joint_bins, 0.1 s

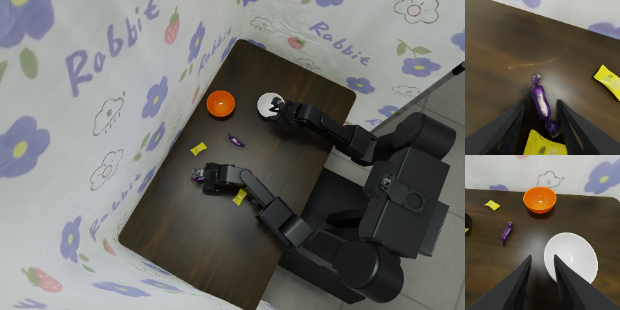R joints -5 7 3 -112 -8 -1 68, 437 -197 111, 74 8 -66, 11 -99 -1, 36. L joints 27 5 -19 68 0 40 -58, 558 141 13, 57 22 -79, 36 -93 0, 55. Camera 353 290 1291, 11 -22 -97, -88 -48 1

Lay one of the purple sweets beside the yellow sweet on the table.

128 128 128 128 128 128 128 94 128 128 128 127 129 128 129 140
